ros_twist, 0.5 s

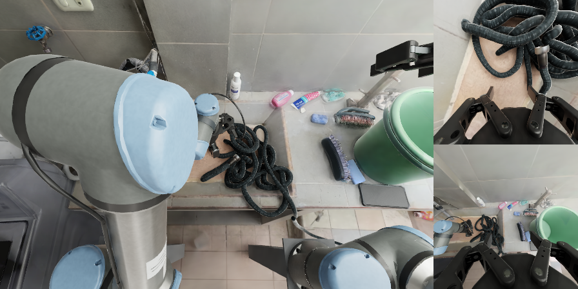R 376 -346 610, 46 0 -89, -1 -100 -1, 88. L 438 33 97, -1 -1 -100, -91 -41 1, 81. Camera 71 1 921, 42 0 -91, 1 -100 0

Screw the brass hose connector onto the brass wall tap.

right_twist: {linear: {x: 0.000, y: 0.000, z: 0.000}, angular: {x: 0.00, y: 0.00, z: 0.00}}
right_gripper: {position: 0.088}
left_twist: {linear: {x: -0.076, y: -0.158, z: 0.038}, angular: {x: 0.01, y: -0.01, z: 0.16}}
left_gripper: {position: 0.082}
